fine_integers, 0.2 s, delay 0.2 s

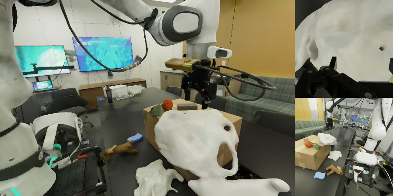R 608 -101 417, 2 8 -100, 1 100 8, 88. Camera 281 -444 596, 34 89 -30, 92 -37 -7
60819,-10104,41701,163,31182,1222,8793

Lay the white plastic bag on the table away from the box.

61340,-9380,35251,170,30867,1415,8794
